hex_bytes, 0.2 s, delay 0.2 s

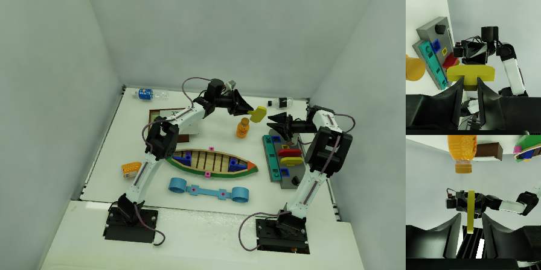R 327 764 598, -85 43 29, -32 0 -95, 36. L 228 731 641, 97 21 11, 22 -98 -4, 22. Camera 944, 2 83 56, 100 -2 0

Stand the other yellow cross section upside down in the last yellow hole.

80680180780080080096181A7E07FA80880A7E3FFF
